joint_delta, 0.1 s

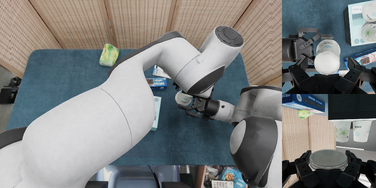R joints -4 32 -25 -131 88 75 -27, 487 -226 171, 32 95 0, -95 32 0, 72. L joints -27 29 -22 -88 11 115 102, 487 -232 250, -1 0 -100, 31 95 -1, 85. Camera 237 -29 857, 36 -1 -93, 1 -100 1

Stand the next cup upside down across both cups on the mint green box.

R500500500500500500500499 L497506501485510524496501
